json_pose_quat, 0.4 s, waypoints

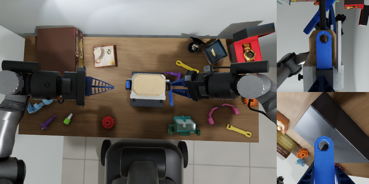R 356 -100 120, 4 76 -65, -71 -43 -56, 25. L 344 118 250, -1 -97 -26, 100 -1 0, 0. Camera 292 5 858, 6 4 -100, 1 -100 -4
{"right": {"position": [0.356, -0.100, 0.120], "rotation": [0.393, -0.835, 0.358, 0.142], "gripper": 0.025}, "left": {"position": [0.344, 0.118, 0.250], "rotation": [0.428, 0.564, 0.557, -0.434], "gripper": 0.000}}

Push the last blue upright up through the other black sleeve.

{"right": {"position": [0.353, -0.090, 0.127], "rotation": [0.395, -0.759, 0.469, 0.218], "gripper": 0.011}, "left": {"rotation": [0.428, 0.564, 0.556, -0.435]}}
